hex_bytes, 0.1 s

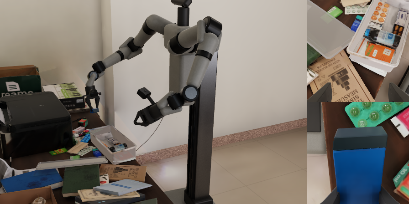R -329 739 1898, 20 93 -31, -93 8 -35, 29. L -55 584 1382, -65 57 50, 60 -2 80, 49. Base. Camera 832, 0 34 94, 100 0 0

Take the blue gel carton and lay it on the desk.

7837FC81E7E57257C6BEB8007F67FE81180480572C800800800
